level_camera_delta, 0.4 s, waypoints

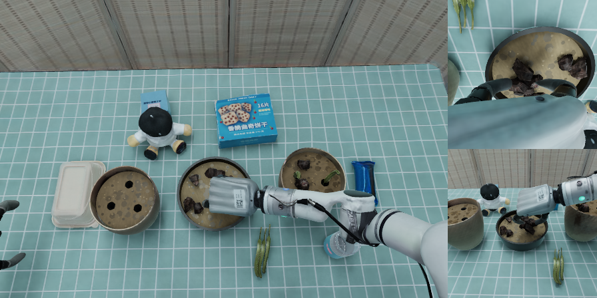R 2 782 197, -1 97 25, -100 -1 -3, 37, tips 1 102 124, -9 135 144, -13 84 77, -31 89 70, -47 89 61. L -440 687 101, 35 81 47, -6 -48 87, 96, tips -1 70 144, 10 156 152, 17 85 87, 30 82 75, 47 84 65. Camera 861, -1 92 39, 100 1 0

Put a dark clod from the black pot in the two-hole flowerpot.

R501533498499500500506t500500500i500500500l500500500 L500500500500500500499t500500500i500500500
